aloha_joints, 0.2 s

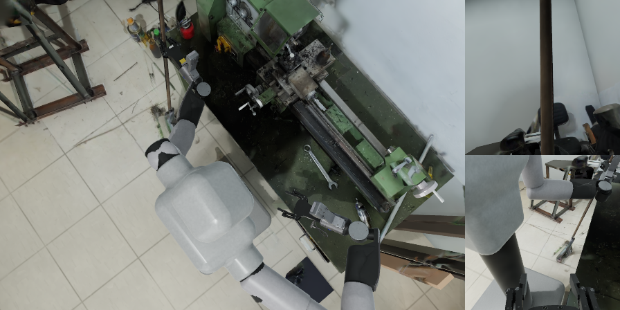R joints -65 109 39 -109 65 -19 72, 228 -124 204, -41 81 -42, 90 42 -7, 59. L joints 0 10 -30 -76 10 -6 62, 265 686 152, -1 97 25, 98 6 -19, 18. Camera 64 -27 1329, 11 13 -99, 79 -62 0
[-0.005, 0.174, -0.524, -1.330, 0.177, -0.109, 1.080, 0.26, -1.131, 1.900, 0.678, -1.896, 1.136, -0.327, 1.249, 0.83]

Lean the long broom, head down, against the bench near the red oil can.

[-0.010, 0.169, -0.525, -1.325, 0.175, -0.110, 1.077, 0.00, -1.131, 1.900, 0.678, -1.896, 1.136, -0.327, 1.249, 0.85]
